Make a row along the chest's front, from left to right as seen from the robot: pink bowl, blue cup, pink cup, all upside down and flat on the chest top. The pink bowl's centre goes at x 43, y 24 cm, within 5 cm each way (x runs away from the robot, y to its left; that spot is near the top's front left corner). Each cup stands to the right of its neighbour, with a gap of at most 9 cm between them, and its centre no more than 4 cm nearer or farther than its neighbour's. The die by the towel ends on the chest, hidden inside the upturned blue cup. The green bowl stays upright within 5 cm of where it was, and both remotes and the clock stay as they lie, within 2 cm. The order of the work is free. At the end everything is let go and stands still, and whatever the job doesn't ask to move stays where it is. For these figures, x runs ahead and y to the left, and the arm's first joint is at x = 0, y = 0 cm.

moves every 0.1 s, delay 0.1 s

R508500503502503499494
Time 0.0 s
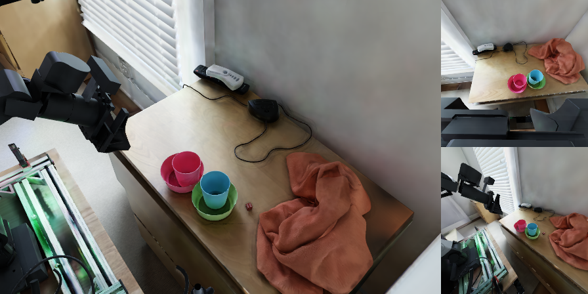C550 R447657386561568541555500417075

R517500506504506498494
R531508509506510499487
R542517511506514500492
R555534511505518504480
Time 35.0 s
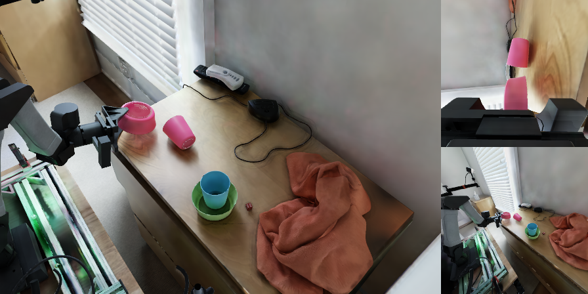C550 R433701447583523551482597485043

R501497500
R500497501
hold
R499502501
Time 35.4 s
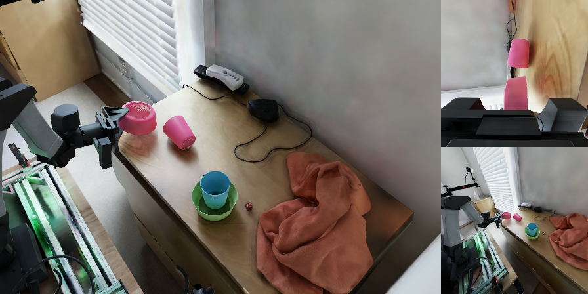C550 R433700447583521552482598488043

R499503500
R499502500
R499502500
R499502500
hold
R500502500500500500490
R499502501501500500490
R499506501
R499509501
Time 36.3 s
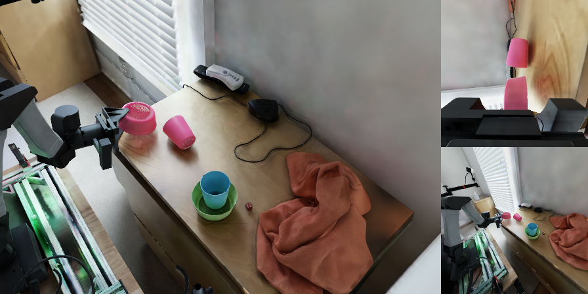C550 R433702447583522552482598487043

R499510501
R500510501501500499490
R500504502
R500502502
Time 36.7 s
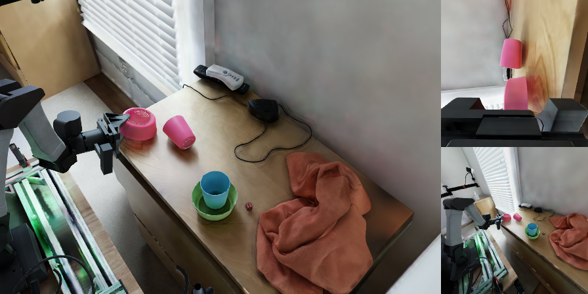C550 R433706447583523552482597487043

R500501502
hold
hold
hold
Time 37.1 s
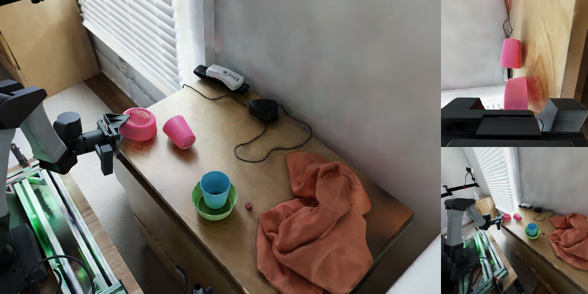C550 R433707447583522552482598488043

hold
hold
R501504501498501501490
R500507500497501502490
R499514498494500505514
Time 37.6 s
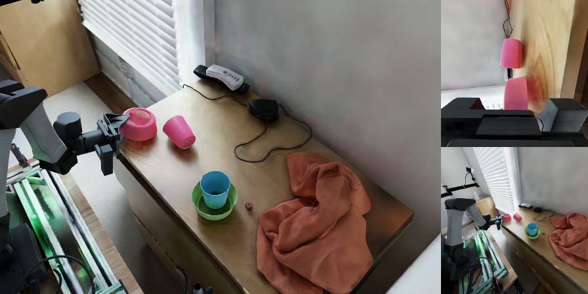C550 R433707447583521552482598488043

R497520497491500507506
R496523495487500511513
R495521495485500513506
R495512496486500515511
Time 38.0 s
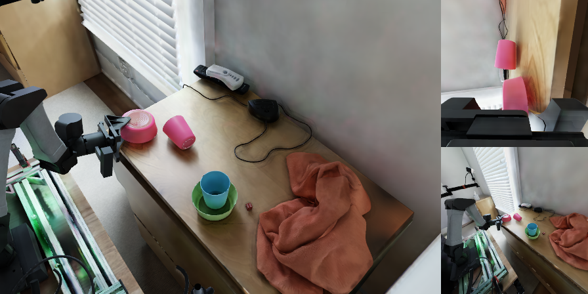C550 R433710446582527550477596484053

R493511495486499516509
R493507495488499516510
R493505496490499515500
R492500496493499511505
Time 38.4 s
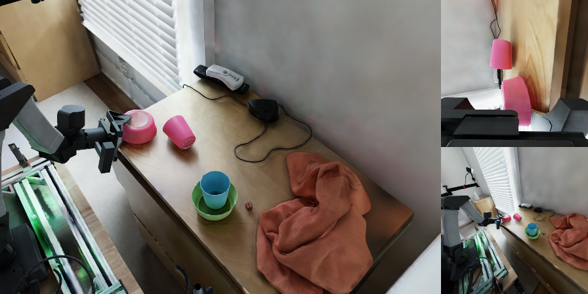C550 R432710446579540547467592478065

R490498495495499509500
R486498492496499506500
R484498490497499505500
R482498488497499504500
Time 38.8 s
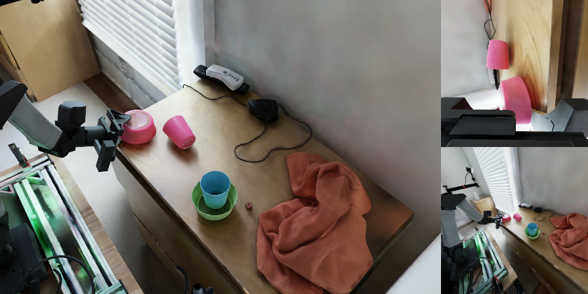C550 R431710445576546546461589476067

R480498488497498503500
R483498489497498502500
R487498491497499502500
R491498492498499502500
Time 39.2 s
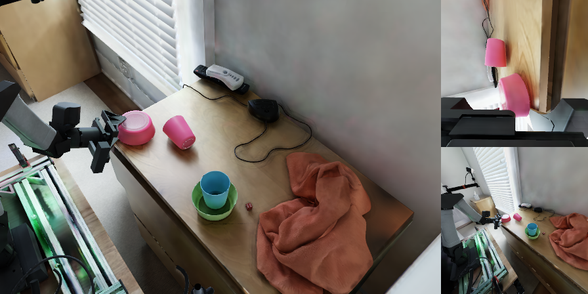C550 R427710444575547546460588475067

R492498492
R493498493
R493498493
R493498494
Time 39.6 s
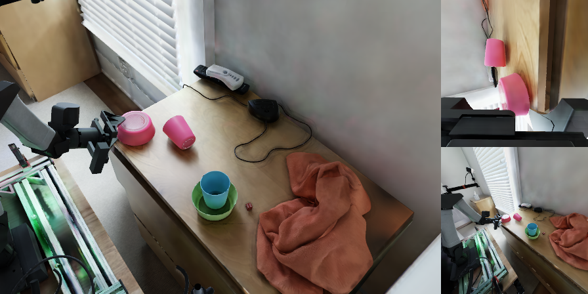C550 R427710443575548546459588475067

R493498494
R494498495
R497498498
R499498499
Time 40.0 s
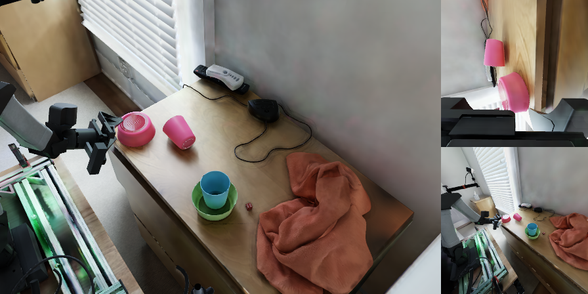C550 R425710442574549546459587473067

R500498501
R501498501
R501498501
R501498501
R501498501
R501498501
R501498501
R501498501
R501498501
R500499498498501500500
R499500494496501501500
R496495492494501501500
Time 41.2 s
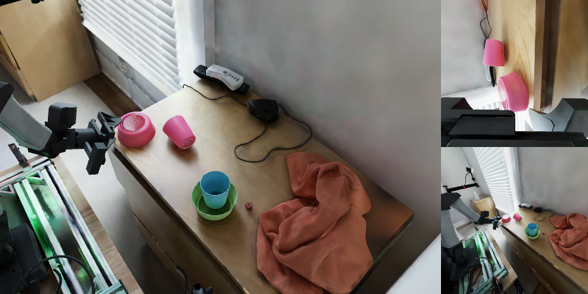C550 R425710441573550546458586472067

R494491490493501502500
R491487489490498503500
R488485487488497504500
R494486488484494507500
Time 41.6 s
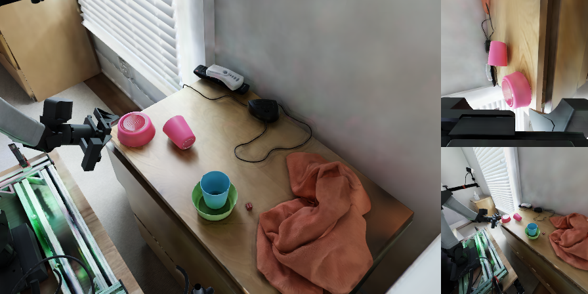C550 R423704439572553544457585469067

R500487490481492510500
R515486493480492514500
R529486490479493516500
R537489488479493519505
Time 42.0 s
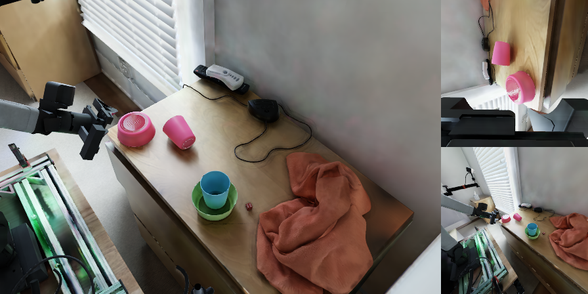C550 R425696438564564541450576459067

R537493487479492522505
R534504487480490525500
R529519485480490528500
R524528480481490530500
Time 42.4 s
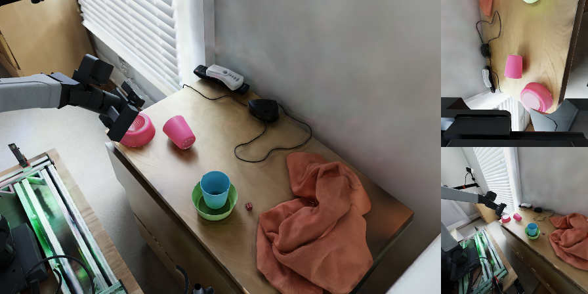C550 R442685437555575536441566454072

R522526478484491531500
R523521480489492529500
R525516483493493527500
R527520487496494525500
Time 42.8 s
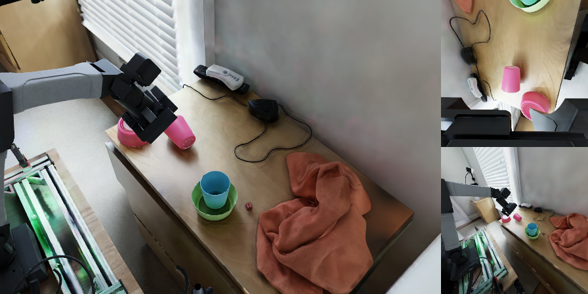C550 R456687433534589530428545446072

R528524490499495523500
R526531493500497519500
R523536494500497517500
R515538497499497513500
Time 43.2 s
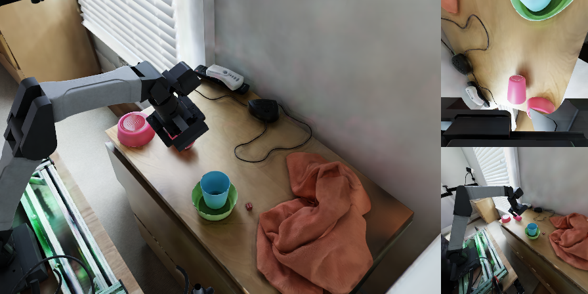C550 R471689430516593533421532448072

R511537500500497510500
R502532499498497507500
R499528500498497505500
R500521500498497503500
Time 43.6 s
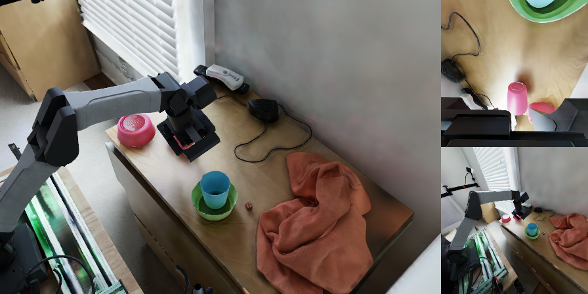C550 R475696430508594534418525448072

R501518499498497502500
R501518499498497502500
R501518499498497502500
R502518499498498502500
R502518499498498502500
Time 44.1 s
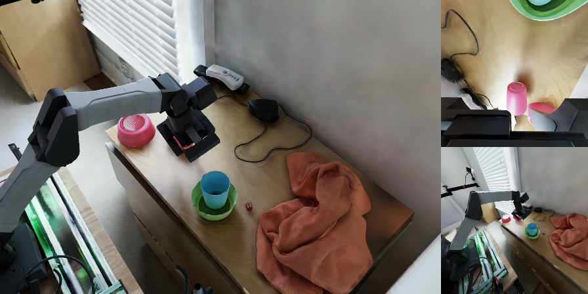C550 R474697430507594534418525448072

R501517498498498502500
R500511498
R501503498
R502497499
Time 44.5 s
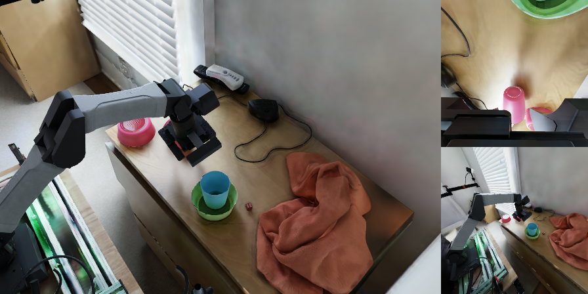C550 R474702430504595532419522446072

R503496500
R501498500
hold
hold
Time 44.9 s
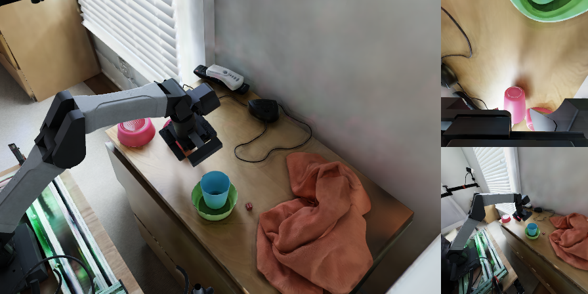C550 R475702429505594532419523446072

hold
R502501503501500499500
R504504505501501498500
R505511508
R505519511
R505528513500500498500
R504536514
R502535513
R500530513499500499500
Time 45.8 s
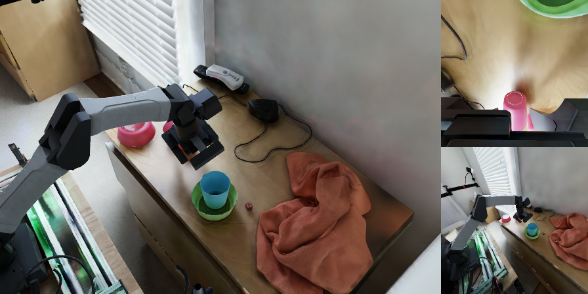C550 R476707431504595532419522445072

R499523510
R500520508
R502514506
R503511506
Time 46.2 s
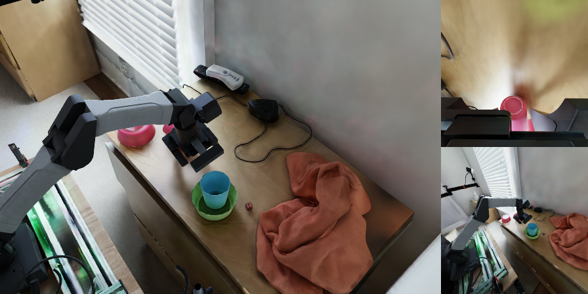C550 R475712432503595532420522444072

R502511505
R502511505
R501511505
R501511504
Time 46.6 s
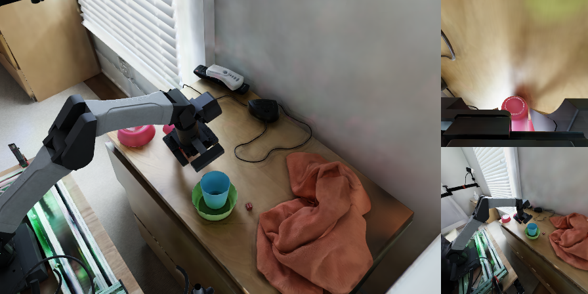C550 R476712433504594533420523445072

R500510501
R500508499
R499505496498501500460
R498502495498501501460
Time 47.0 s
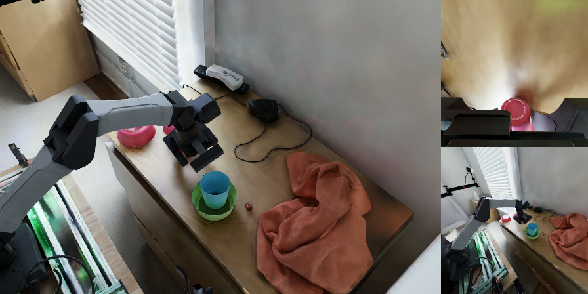C550 R475714434505594533420523445066

R495497494497500502460
R492494492496500504460
R492484492496500504460
R493474492496500504460
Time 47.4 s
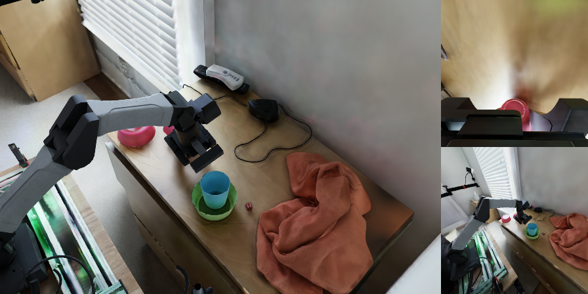C550 R475714434505594533419523446060

R496463495498500502490
R500456499500500499490
R501461499
R500466498500500499490
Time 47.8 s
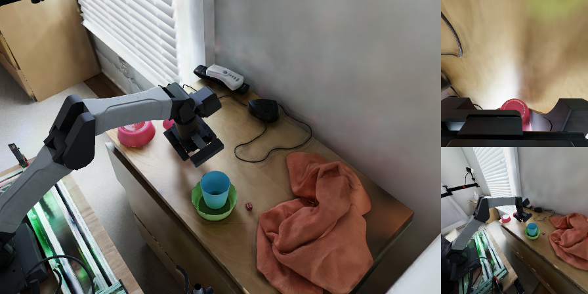C550 R476708434505595531419522446060

R498475498
R494486495
R493489495
R494488496
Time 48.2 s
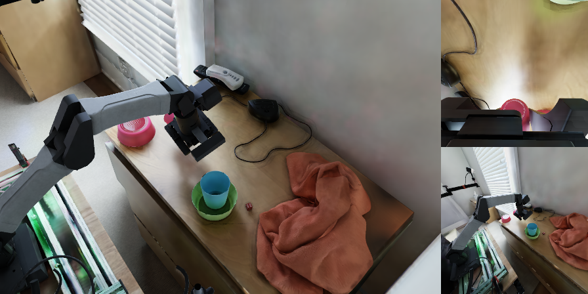C550 R477703435507594532420525446060

R494488496
R495488496
R496488497
R498488499
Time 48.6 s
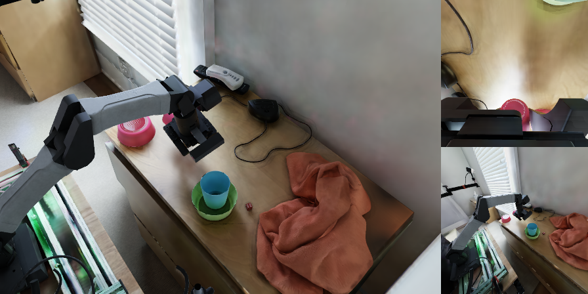C550 R476703434505595531419522446060

R500489500
R501490501
R502491501
R502493501
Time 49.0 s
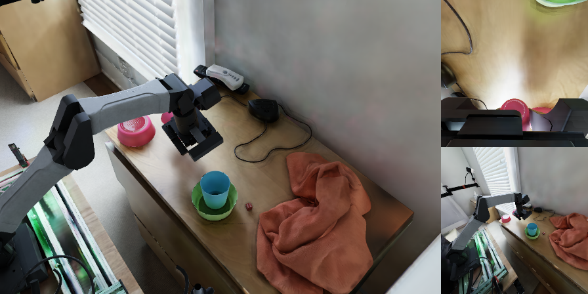C550 R475702433504595530419521446060

R501495501
R501495501
R501495501
R501495501
R501495501
R501495501
R501496501
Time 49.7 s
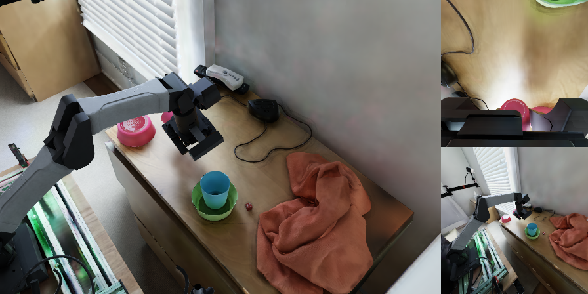C550 R475702433505595531419521446060

R501498500
hold
hold
hold
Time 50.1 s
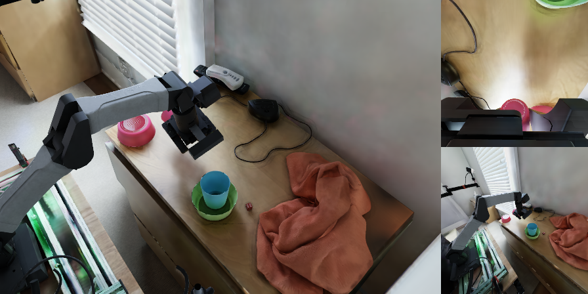C550 R476700434505595531419522446060

R506499503502496495490
R512496506505493489490
R516494506506489483490
R519492504507486478490
R517492498506483474490
R516494494505481472490
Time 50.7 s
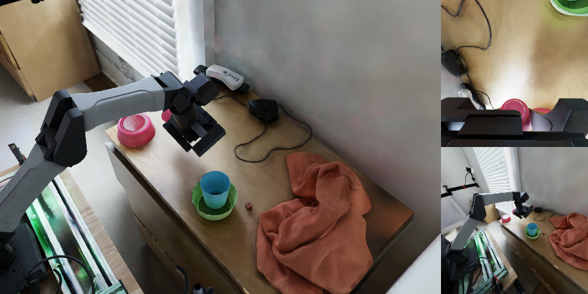C550 R477698434514592536428534439060

R514495489503480470490
R515495488503480467490
R516496485502480465490
R517497484501480463490
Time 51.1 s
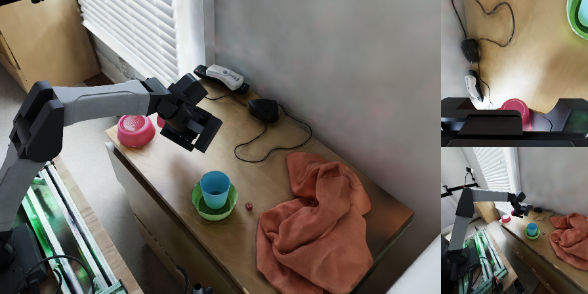C550 R475696432525587542448548430060

R520495485499480461490
R521494485498480459490
R521492484497481458490
R519491482496483457490
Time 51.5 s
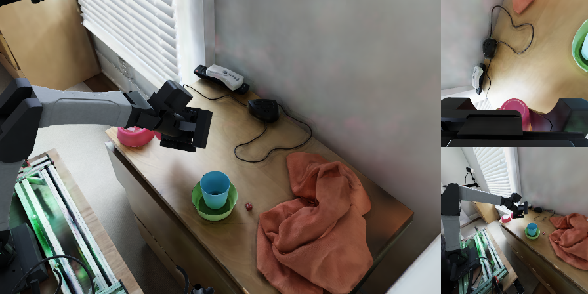C550 R475695425544576548485559421060

R518488480495485457490
R516486478493486456490
R515482477492488455490
R514480475492489454490
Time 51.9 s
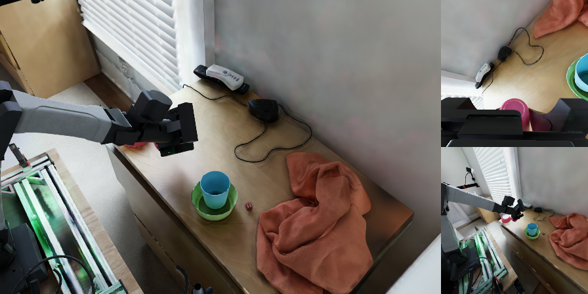C550 R475693420558562553515555418060

R513480474491492454490
R513479474490494454490
R511482474489496456490
R508483474489498458490
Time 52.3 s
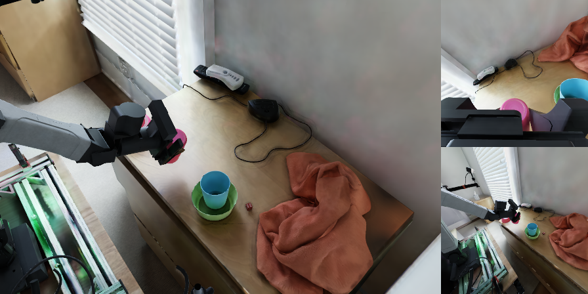C550 R474690412574538556546532417060

R505490476491500464490
R502496477492501469490
R502507482494501477490
R501519486495501483490
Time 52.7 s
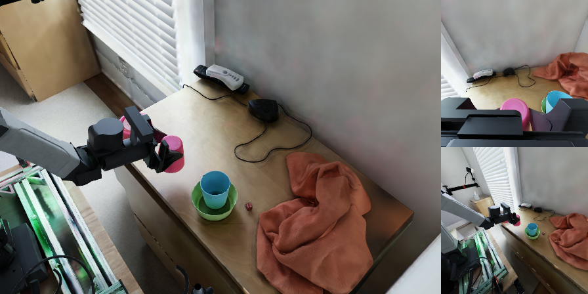C550 R473688405581519555554509417060

R501535490495501491490
R499549490494501498490
R498547491495502501490
R498541492496502502490
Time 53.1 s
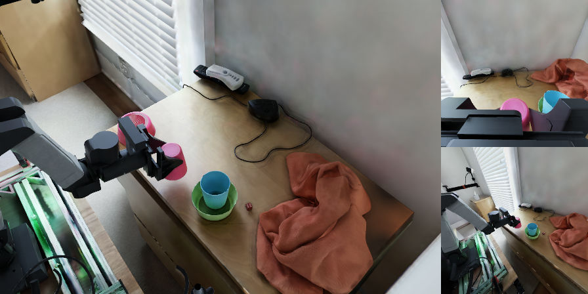C550 R473695404582514555555501417060

R498531492497501501490
R498525492497501501490
R498522492497501501490
R497521493497501502490
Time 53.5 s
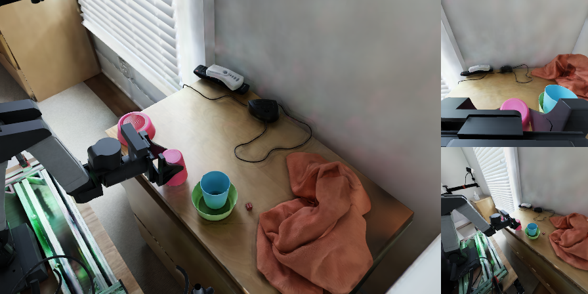C550 R473699403583515554555501416060

R497522492496501502490
R497523492496501503490
R497523492496501503490
R496523492496501503490
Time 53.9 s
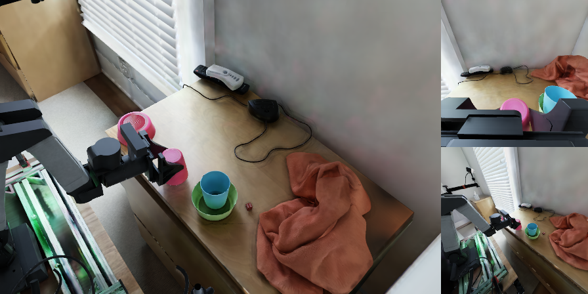C550 R473699403583513554555500416060

R496522492496501503490
R498514494497501502490
R501504497499501500516
R501503497499501501515
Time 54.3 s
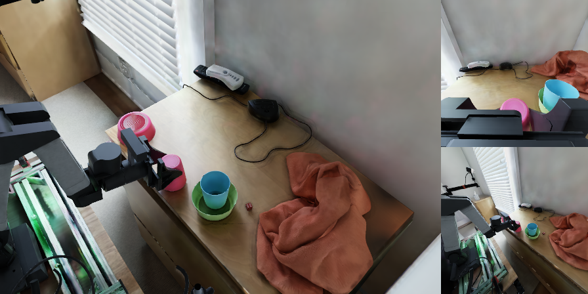C550 R472704402583516554555499416060

R501503498499501501515
R500503499
R499503500
R499502501
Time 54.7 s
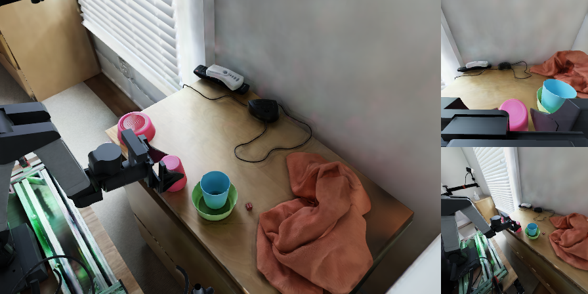C550 R472704401583517553554499416075

R499502501
R499502501
R499502501
R499502501
R499502501
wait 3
R497501499
R495500498
R489498493499500502500
R483496489498500503500
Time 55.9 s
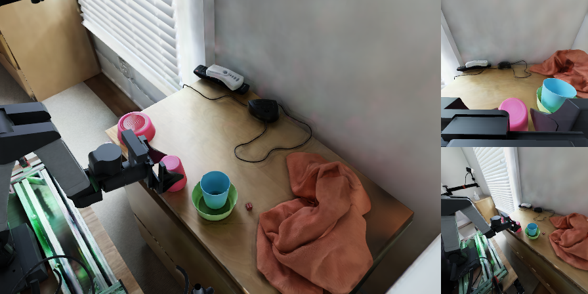C550 R472705401583518553554499416075

R476493484497500505500
R473485483497500505500
R477480485497500506500
R481480486495500508500
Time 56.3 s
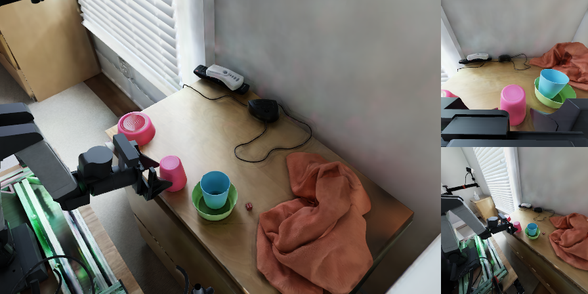C550 R464706396582526552554499416075

R490471490495500508491
R495464491495501509491
R506458493496501509491
R517452494497502509500
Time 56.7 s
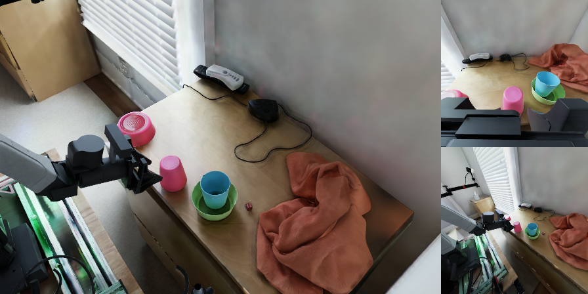C550 R461696393580533550553499416062

R526461491496502512488
R528474489494502517500
R532491485494502521486
R535505483494503525500
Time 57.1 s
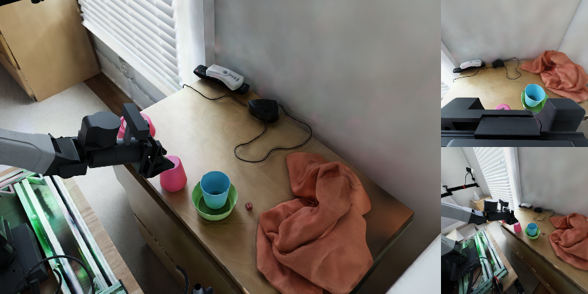C550 R471682390581539544548499412045

R534517479494503527487
R530519478495503528500
R531510481498503523492
R535502485501503519500
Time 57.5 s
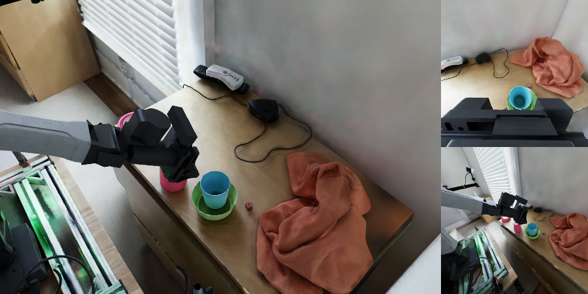C550 R488684381573560533539504408033

R533501490502502514500
R530504493503501511500
R519510497503500508500
R512513500504500506500
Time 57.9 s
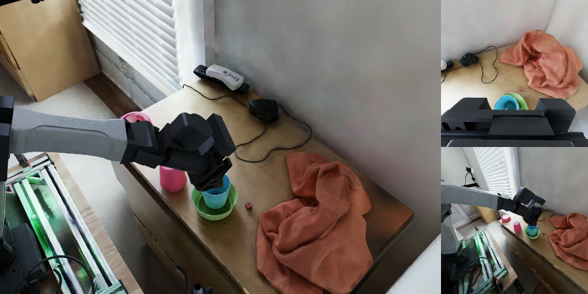C550 R502686375567569528533507406032

R504511503504499505500
R501507505504499503500
R502498506504498501500
R504492506504499499500
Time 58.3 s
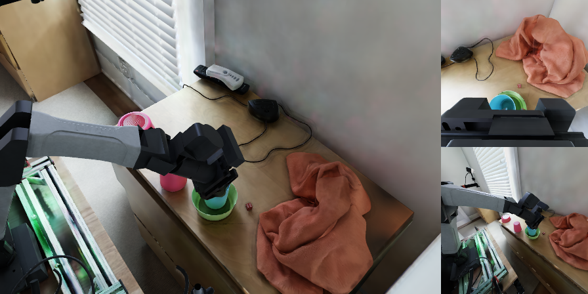C550 R502692374562573527532508405032

R504492506505499499500
R504492506505499499500
R504492506504499499500
R505492506504499499500
R505492505504499499500
R504494503503499499500
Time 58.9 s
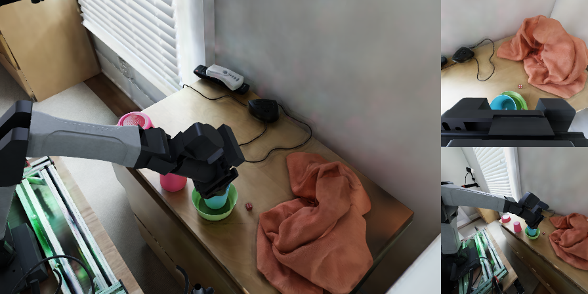C550 R502691375562573529532509406032

R501498501
hold
hold
hold
